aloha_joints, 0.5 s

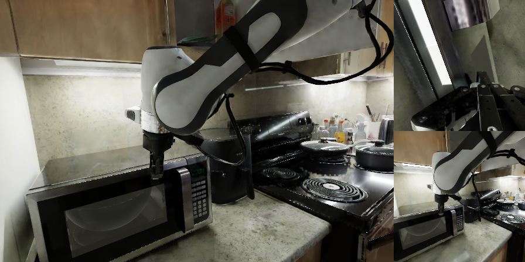R joints 33 19 -7 -106 -13 142 -32, 646 290 245, 35 -1 -94, -87 36 -33, 0. Camera 163 485 455, 80 -58 -15, -59 -81 -5
[0.576, 0.323, -0.125, -1.847, -0.225, 2.474, -0.566, 0.00]

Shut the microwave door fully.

[0.577, 0.137, -0.158, -2.108, -0.299, 2.567, -0.508, 0.00]
